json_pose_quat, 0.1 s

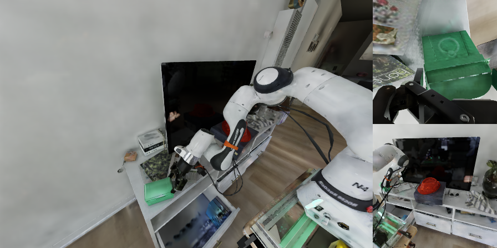R 480 -371 559, 63 8 -78, 13 97 20, 87. Camera 579 -36 1157, -40 -75 -53, -89 45 4
{"arm": {"position": [0.480, -0.371, 0.559], "rotation": [0.326, 0.096, 0.937, 0.074], "gripper": 0.087}}

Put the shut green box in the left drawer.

{"arm": {"position": [0.480, -0.372, 0.557], "rotation": [0.317, 0.094, 0.941, 0.071]}}
